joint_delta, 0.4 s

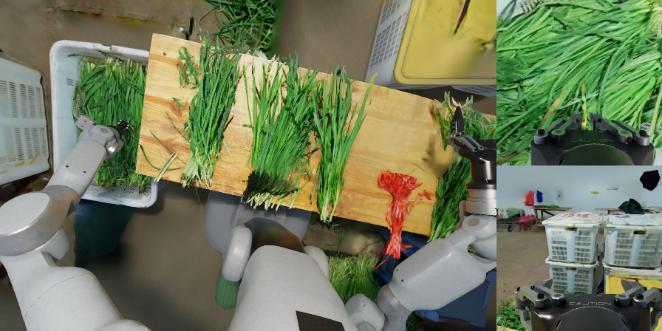R joints -68 78 55 106 6 -22 -40, 541 -318 206, 92 28 -26, 29 -96 2, 101. L joints 47 -33 41 -38 -142 12 -13, 184 693 -237, 9 24 -97, 92 -39 -1, 14. Camera 345 174 723, -18 -4 -98, 29 -96 -1

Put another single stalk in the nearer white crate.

L517673483234453460421503
